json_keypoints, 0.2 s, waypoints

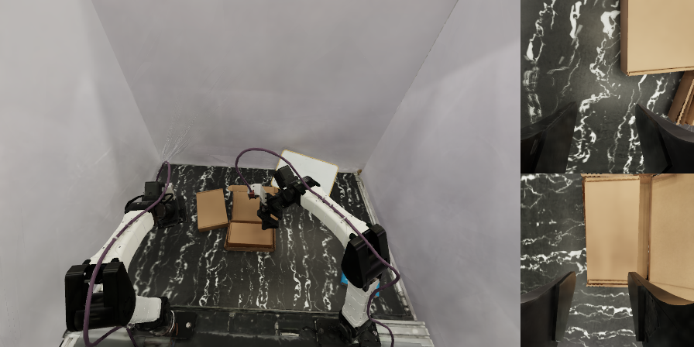R 320 -12 178, -4 68 -73, 100 -2 -7, 59. L 324 321 130, 53 -5 -84, 24 -95 21, 59. Camera -104 6 887, 68 0 -73, 3 -100 3
{"right": {"points": [324.7, -94.3, 265.5, 280.5, -11.4, 181.0, 359.6, -12.8, 175.3]}, "left": {"points": [260.0, 326.9, 231.5, 333.5, 283.7, 138.3, 314.6, 358.7, 122.0]}}

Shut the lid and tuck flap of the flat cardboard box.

{"right": {"points": [322.5, -99.5, 287.8, 280.9, -12.3, 206.2, 360.7, -12.2, 204.7]}, "left": {"points": [260.3, 326.2, 230.6, 333.3, 281.6, 137.4, 314.2, 357.2, 120.4]}}
